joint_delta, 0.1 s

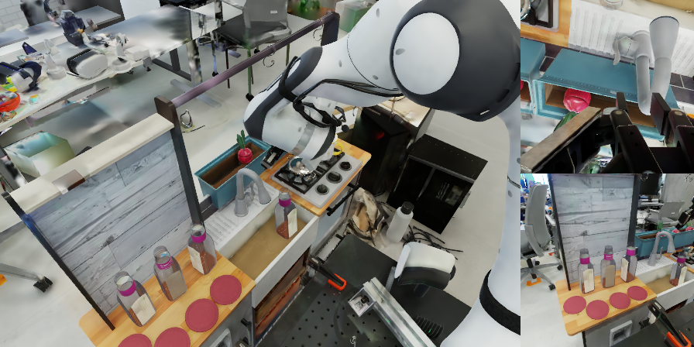R joints -31 29 12 -120 39 172 -74, 616 -244 256, 44 2 -90, -23 97 -9, 30. Camera 153 295 919, 48 -52 -71, -74 -68 0

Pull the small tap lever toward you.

R409539554543470455331501
